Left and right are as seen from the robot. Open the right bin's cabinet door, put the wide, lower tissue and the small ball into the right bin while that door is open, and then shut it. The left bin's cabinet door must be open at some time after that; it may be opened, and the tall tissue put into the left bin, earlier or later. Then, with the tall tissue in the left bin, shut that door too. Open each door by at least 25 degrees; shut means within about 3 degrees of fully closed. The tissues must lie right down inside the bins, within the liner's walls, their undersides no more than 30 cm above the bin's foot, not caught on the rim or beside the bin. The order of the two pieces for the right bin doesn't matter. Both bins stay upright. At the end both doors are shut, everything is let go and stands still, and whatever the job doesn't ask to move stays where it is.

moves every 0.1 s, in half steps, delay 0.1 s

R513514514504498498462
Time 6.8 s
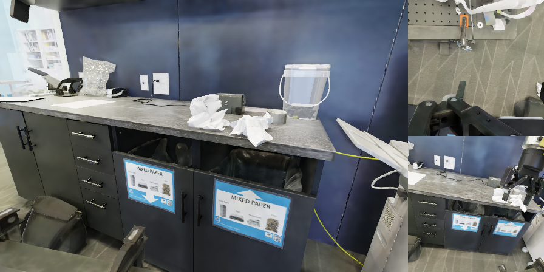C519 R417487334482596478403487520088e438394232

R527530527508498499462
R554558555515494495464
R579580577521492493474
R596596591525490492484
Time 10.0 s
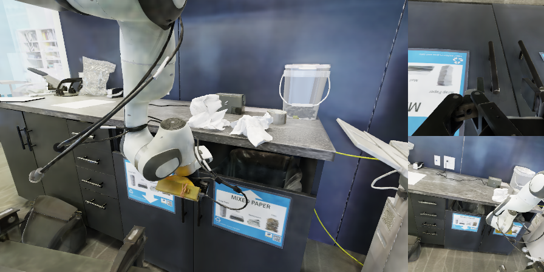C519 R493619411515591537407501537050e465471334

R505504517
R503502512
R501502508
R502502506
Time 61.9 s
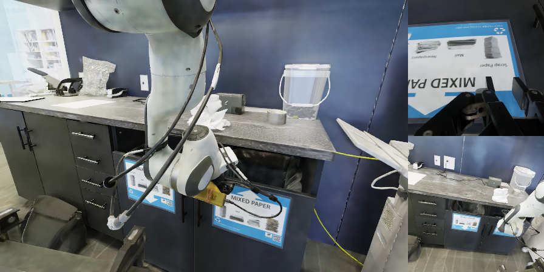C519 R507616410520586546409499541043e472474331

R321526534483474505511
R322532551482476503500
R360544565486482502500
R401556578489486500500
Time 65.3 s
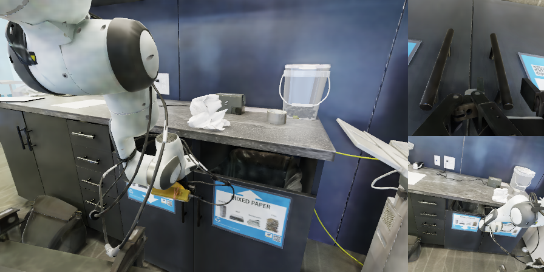C519 R479636432510593536404500527050e453498332

R500498500500500500460
R500500500500500500460
R498500501500500500460
R498500501500500500462
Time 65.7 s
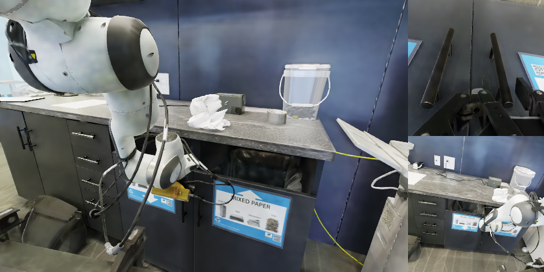C519 R479636432510593536404500527028e453498332

R499500503500500500472
R499500503500500500482
R503500501500500500487
R503500501500500500487
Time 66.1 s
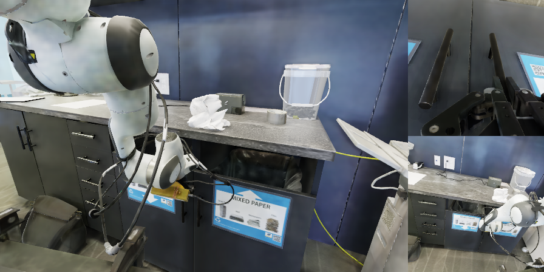C519 R478636431510593536404500528013e451496333

R503500501500500500487
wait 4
R489500481500506500490
R477500458498512501490
R452500420496524500490
R430500389494532501490
R408500368492538501490
R391500358489540505490
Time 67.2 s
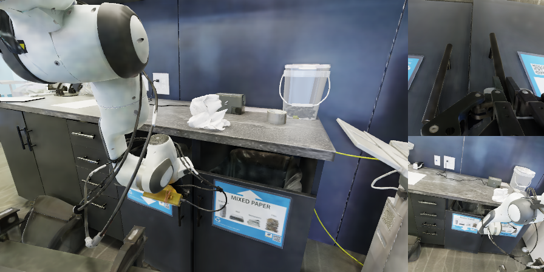C519 R471636420515593534409500541013e443491335

R376498355487542506490
R367498359488540507490
R358498368488540507490
R353498376490538507490
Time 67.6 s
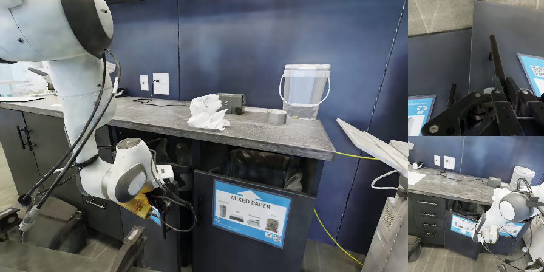C519 R455636402520594526420500559013e426484334

R351498392492536506490
R354498404492534508490
R377498427492526508490
R398498446492520508490
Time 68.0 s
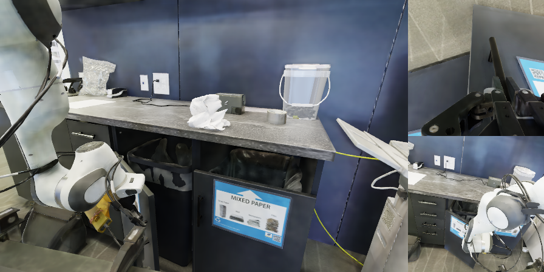C519 R439636389522595522430500571013e411481330

R437496471493512505490
R466496486495508504490
R481496495495504504490
R488496498
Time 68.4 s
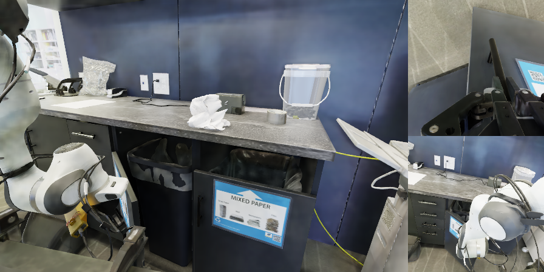C519 R432636385522596520434500575013e403480327

R488496498
R488496498
R488496498
R489496500
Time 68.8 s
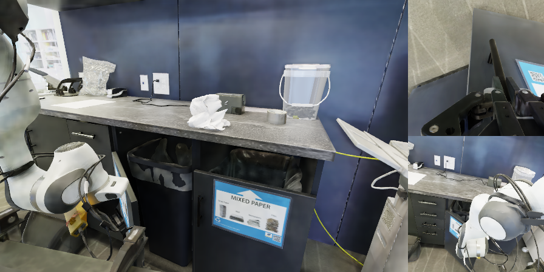C519 R432636385521596518434500575013e403479327

R492496501
R494496502
R497496503
R497496503
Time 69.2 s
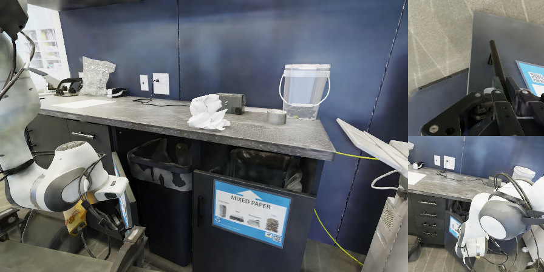C519 R431636385521596517435501576013e403479327

R497496503
R497496503502498499532
R497496503502498499532
R497496503502498499532
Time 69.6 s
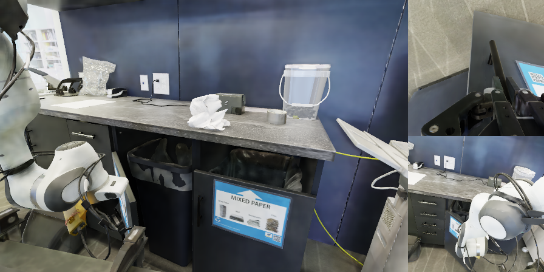C519 R431635386520596518435500576022e403478327

R501504497499498498523
R506512489499498498514
R507516486498498496505
R507516491
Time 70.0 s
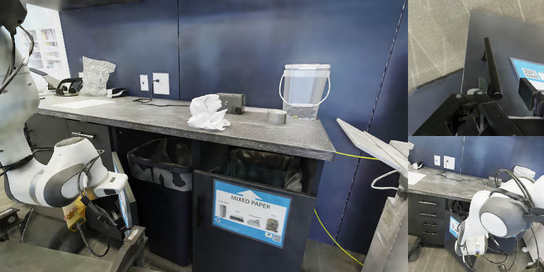C519 R430634386520596518434500576045e403477327

R503514497
R503512501
R504510505
R504506509
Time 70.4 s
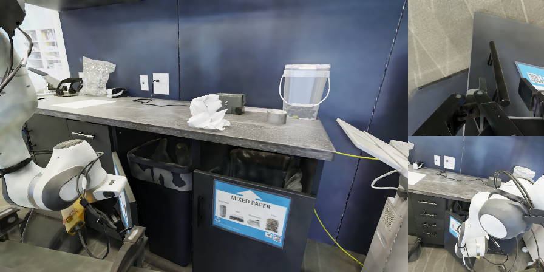C519 R430635384521596517434501575045e402478326

R503504512
R500502511
R499478507
R500454504
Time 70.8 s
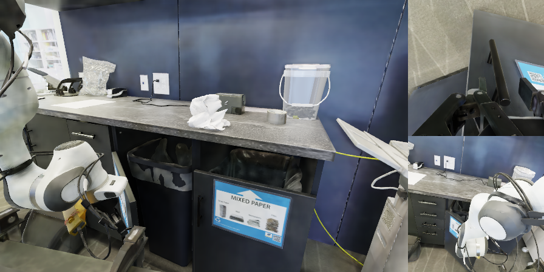C519 R431635386521596518434501575045e402478326

R498408501502500499500
R498366496502502499500
R497328488499502498500
R498306479499502498500
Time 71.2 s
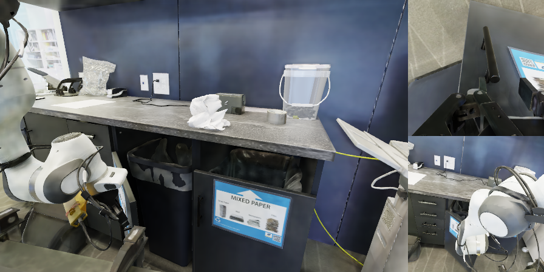C519 R432621391524594523433499574045e399467324

R501300473495506504500
R509302470489508509500
R529324485479516527540
R545342502473520542540
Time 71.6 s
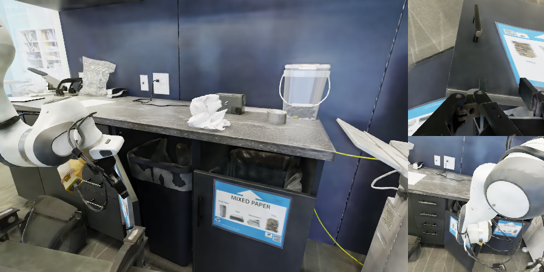C519 R434595395523595522436497577052e402447321

R560354524469524555540
R570360542468524562531
R571358559470524552522
R563358571474522542513
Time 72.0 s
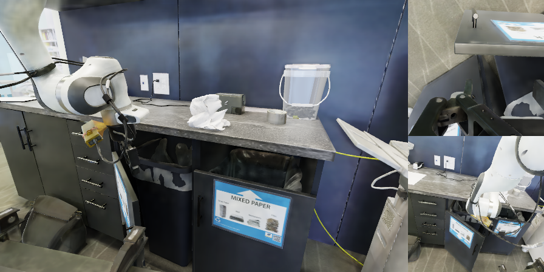C519 R447576403502600507450495586086e415432320

R550362576480522515500
R539372579482524493500
R532382578484522468500
R532388578484522453500
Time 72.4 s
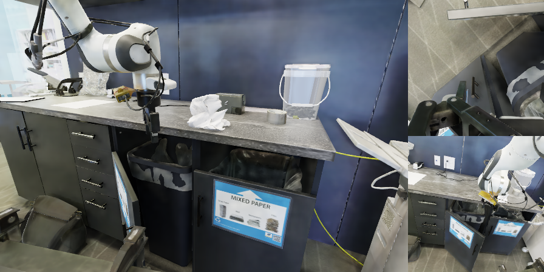C519 R456557415504600500459501591088e420428320

R539394579486522443500
R546400582486522436500
R558410584487522434500
R564420583488522433500
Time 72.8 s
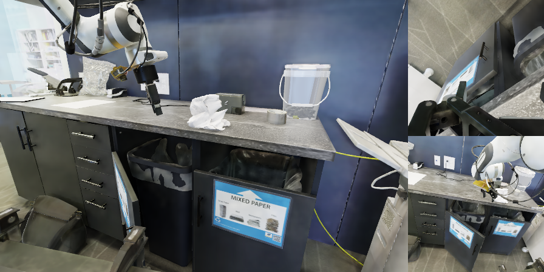C519 R462538428536593493473517595088e413437322

R568446582495520433500
R568470577498516431500
R564502568503514436500
R562526558506510439500
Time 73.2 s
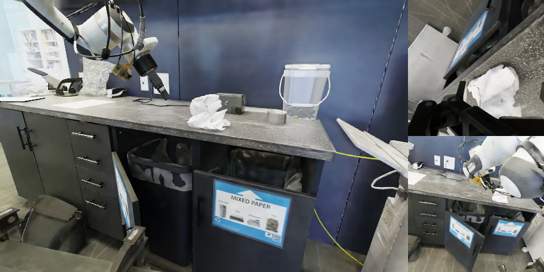C519 R468531438562578491486521597088e411451327

R555534542505508452500
R548532530504506463500
R535516515500506480500
R527502506499506492500
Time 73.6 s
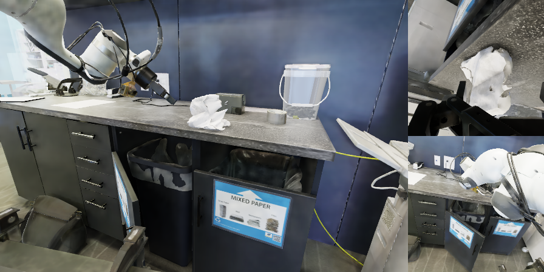C519 R473537445578562494492519598088e413466331

R522492499497506499500
R519488494494506502500
R518490490494506502500
R519494488494506502500
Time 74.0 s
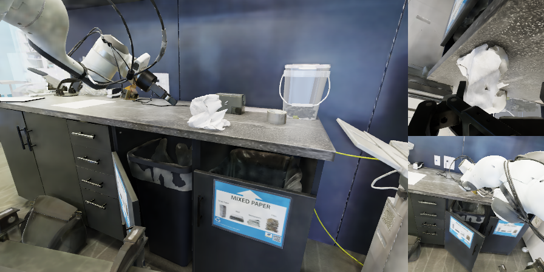C519 R474536445579561494493518598088e414469332

R516498491495504504500
R510500493495502504500
R503502497
R497504497
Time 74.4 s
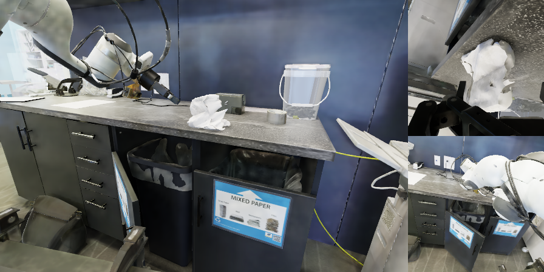C519 R477536445579561491495519598088e416469333

R493504499
R495502498
R497500497
hold
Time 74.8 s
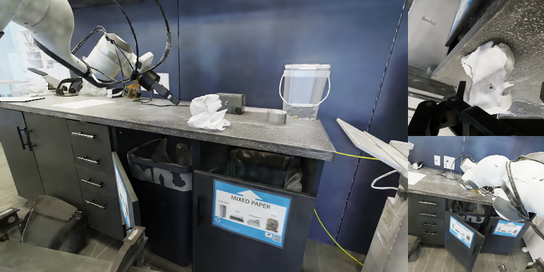C519 R476536445578562491495520598088e417469333

hold
hold
hold
hold
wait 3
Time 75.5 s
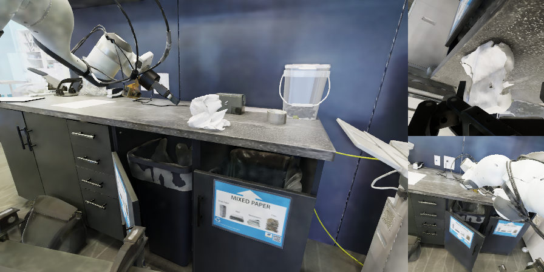C519 R476536444578562491495520598088e416469333

hold
hold
hold
hold
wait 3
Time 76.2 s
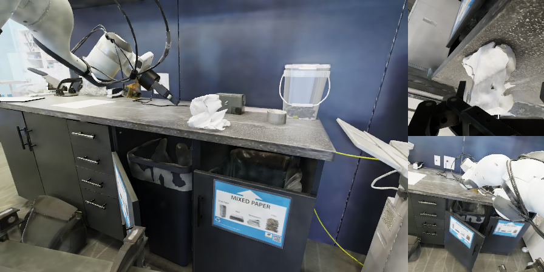C519 R476536444578562491495521598088e416468333

hold
R502498504
R520510502506504498500
R538520501510508498500
R557534501514510498500
R571544502516510497500
R573552503513508499500
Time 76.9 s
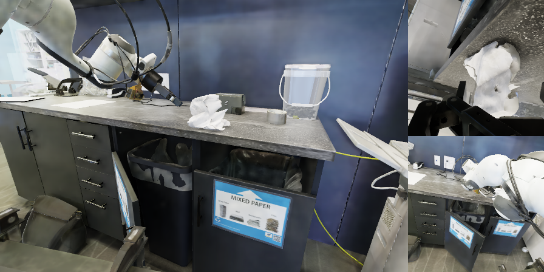C519 R483539443578562490499517598088e417469333

R569558503510504498500
R561560504508502499500
R554558505506502499500
R542550506506502499500
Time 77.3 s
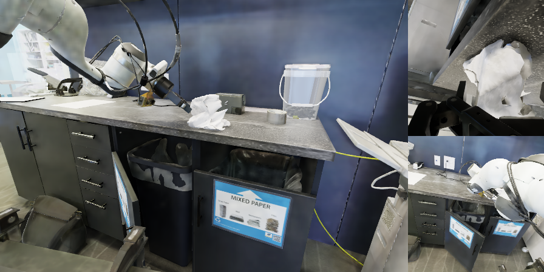C519 R491545442578562490500516599088e420471334

R534544507506502499500
R522532510507502501500
R512526512507502501500e522514506
R506520513507500501500
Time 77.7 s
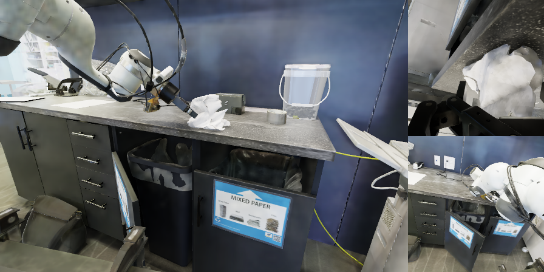C519 R495549441578562490500516599088e421472334

R504516514
R504508514504500500460
R505506511504502500460
R505504511504502500460
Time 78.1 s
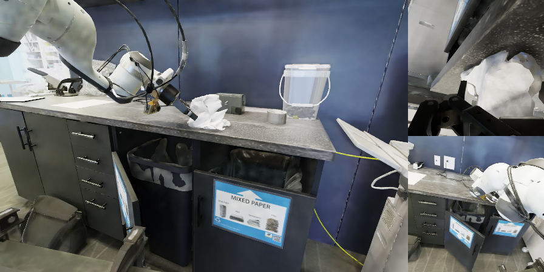C519 R495550441578562491500515599076e422473334

R506504508504502500460
R502502506502500499460
R501502502499500498460
R498502501499500498460
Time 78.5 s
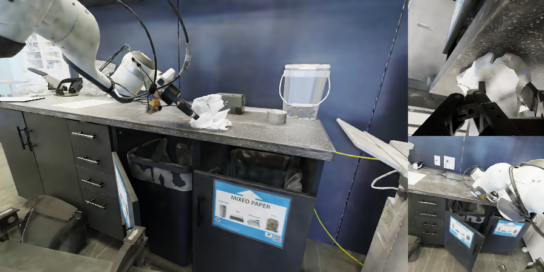C519 R496550443577563491500513599037e424473335

R497504499499500498463
R499504498499500498463
R501502497499500498463
hold
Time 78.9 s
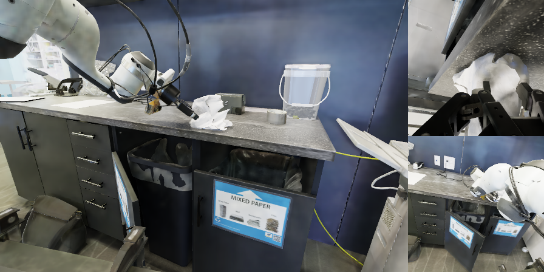C519 R495550443578563492500513599037e424473335

hold
hold
R501498497
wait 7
R492476491
R486454482499498503490
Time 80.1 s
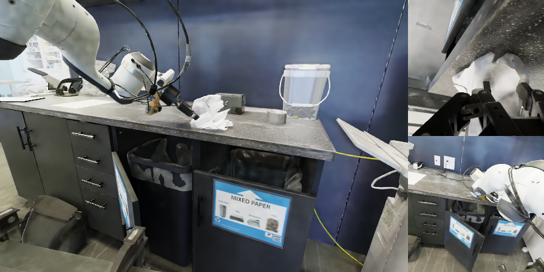C519 R496550443578562492500513599037e422472334

R467436473500490509490
R449424468501480517490
R428424459502466530490
R412428447500456539490
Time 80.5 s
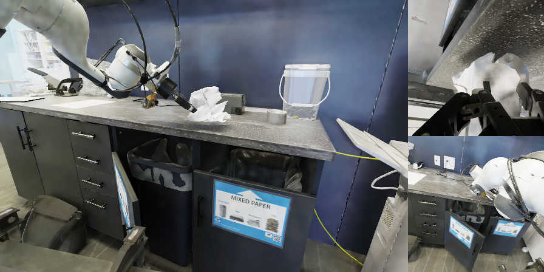C519 R491540444578562500492510599037e415463331

R398434435498448546490
R388438427498444551490
R379444422499440553490
R372446420500436555490
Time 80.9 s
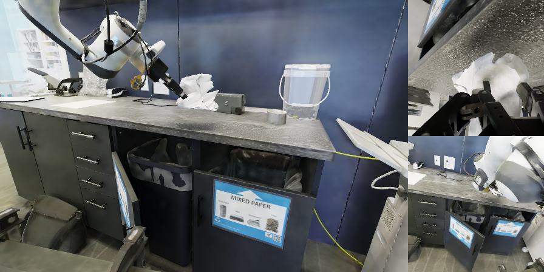C519 R478527440563575521463504593037e407437319

R369462413503430551490
R367470405505428546490
R375498386509424535490
R379520371513424525490
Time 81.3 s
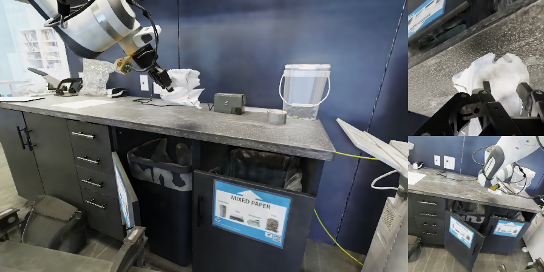C519 R465523432542582538439494579037e411420309

R389546359518424516490
R396562351521424508490
R408580359522426501490
R421592373523430497490
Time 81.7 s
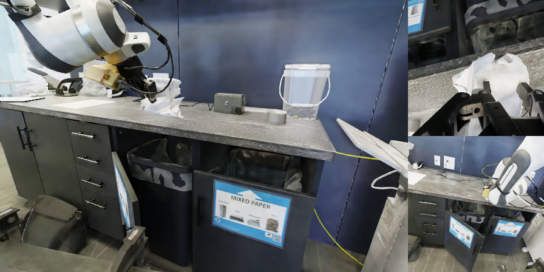C519 R451534414521579557415486551037e417412304

R441608410520438491490
R460626448516446487490
R478646490512456482490
R487660521509462481490
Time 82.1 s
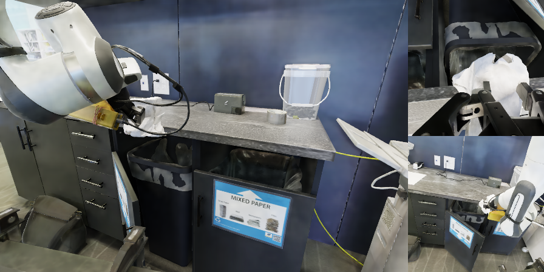C519 R443553400507574566404488524037e414426315

R491666541508466479490e475688603
R493666553508468479490e491692589
R494660557511470480490
R494650557512472482490
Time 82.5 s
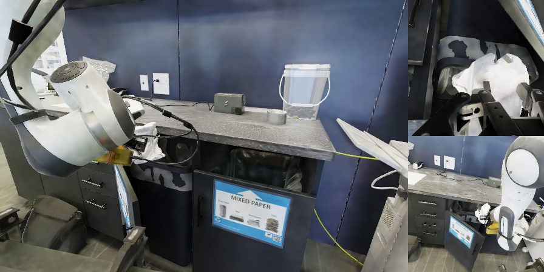C519 R443578403506574567400499510037e410449326

R496620552511476484490
R496592545510480489490
R494550537510486493490
R496520530510490498490
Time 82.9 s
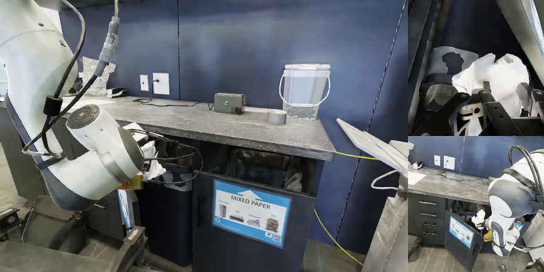C519 R443593406505574567400505502037e409464329

R495500524511494500490e524514511
R497490519509496500490
R498486516509496500490
R497486514507496501490
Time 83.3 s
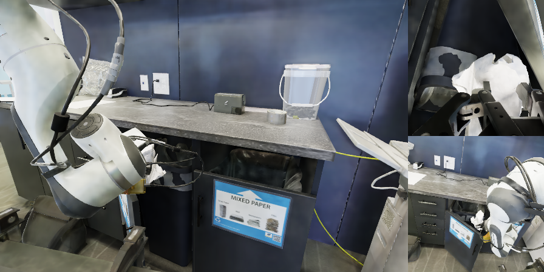C519 R442594408504572569400505500037e410468330

R498488510505498502490
R498490505
R496492502
R497494499
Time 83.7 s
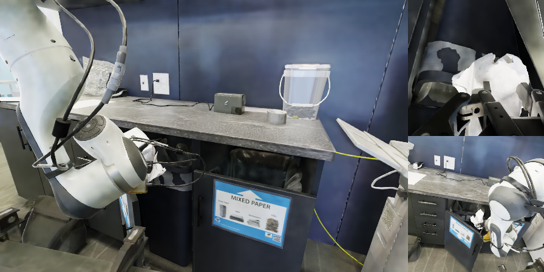C519 R442593410503570571400504499037e412468331

R497494499
R499496498
R500498496
R504502494
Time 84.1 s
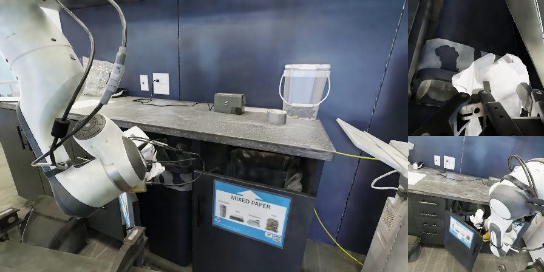C519 R442592410502570571400504499037e412468331

R503502492
R504502494
R502502495
hold
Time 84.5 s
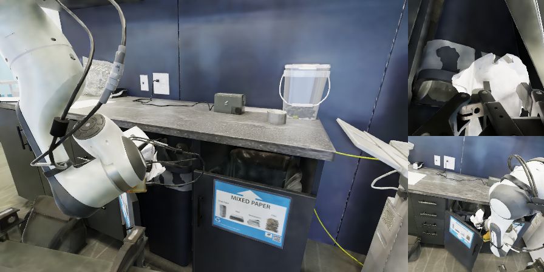C519 R442592409503570571400504500037e412467331

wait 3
R508504525504504498490
R517506549506508499490
R533512590511512500490
R544518622515516500490
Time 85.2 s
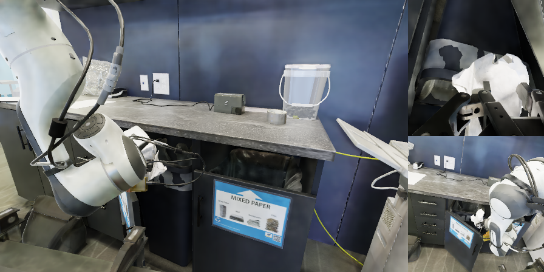C519 R445591415507569572400505505037e414469332

R553526643518516501490
R555532648520514500490
R548536636518510501490
R538536623515508500490e556600508
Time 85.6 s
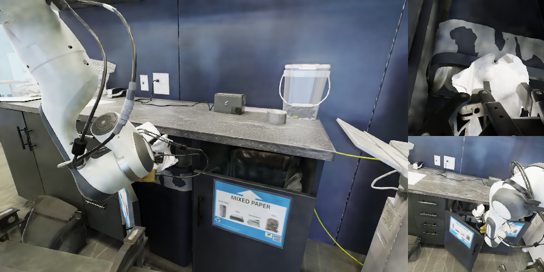C519 R454592434514565575401504515037e420474334

R531534611515504500490e554594505
R526530604513502501490
R522528597512500502490
R523528593511500500490
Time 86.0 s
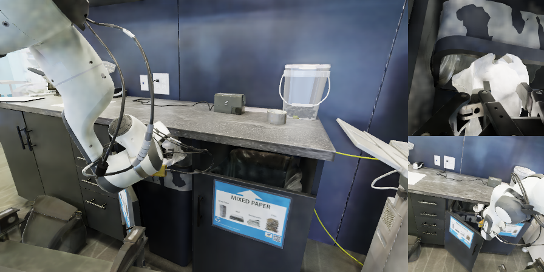C519 R461592448517561577402504518037e427482335

R518528586511500500490
R512530582511498500490
R505530572509498500490
R501530563509496500490
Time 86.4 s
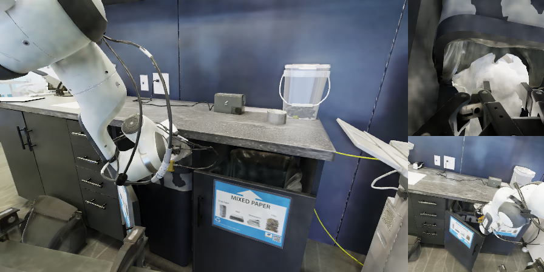C519 R466592457519560578402503521037e433488335

R493528544506496499490
R483528527506494499490
R476528515504494500540
R473528507504494500540
